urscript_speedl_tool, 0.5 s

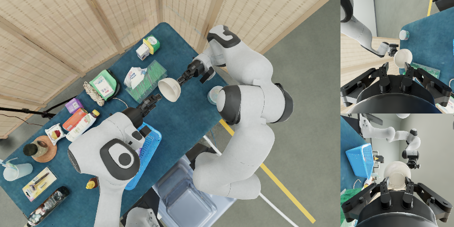R 37 766 221, -69 -31 -66, 24 -95 19, 49. L -58 628 108, 55 62 56, -44 78 -43, 50. Camera 1016, 0 99 10, 100 0 0

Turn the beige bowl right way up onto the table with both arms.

speedl(in_tool([0.004, -0.001, 0.012, -0.08, -0.01, 0.01]), a=5) # right
rq_move(138) # right
speedl(in_tool([0.000, -0.001, 0.017, 0.00, 0.00, -0.01]), a=5) # left
rq_move(104) # left
